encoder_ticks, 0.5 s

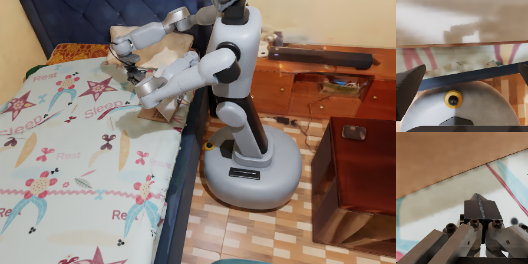R joints 7 72 -49 47 -8 39 -85, 556 -101 295, -21 15 -97, 42 91 5, 0. L joints -6 -81 77 -110 -134 -10 -84, 296 -77 287, 28 -4 -96, -12 -99 1, 98. Camera -147 1185 1489, 18 -64 -75, -98 -21 -6
2131,2870,1493,2580,1952,2493,1080,0,1982,1124,2928,796,522,1929,1090,98

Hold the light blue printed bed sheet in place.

2144,2877,1391,2557,1980,2498,1158,0,1967,1111,2978,842,501,1917,1151,98
